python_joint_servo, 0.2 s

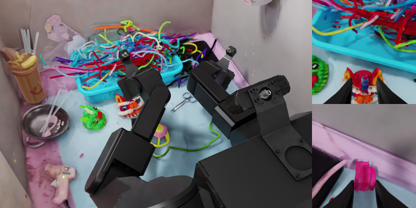R joints -35 -4 5 -54 -5 -76 37, 529 -317 19, 26 -69 -67, -94 -35 -1, 29. L joints 39 -2 -50 77 14 56 -68, 563 43 108, 68 9 -73, 14 -99 0, 32. Camera -147 288 929, 57 -28 -77, -43 -90 0
right.servo_j([-0.605, -0.064, 0.092, -0.951, -0.094, -1.321, 0.643])
right.gripper.move(0.029)
left.servo_j([0.683, -0.039, -0.877, 1.351, 0.243, 0.976, -1.179])
left.gripper.move(0.032)

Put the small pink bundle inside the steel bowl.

right.servo_j([-0.587, -0.042, 0.177, -1.046, 0.027, -1.376, 0.800])
right.gripper.move(0.024)
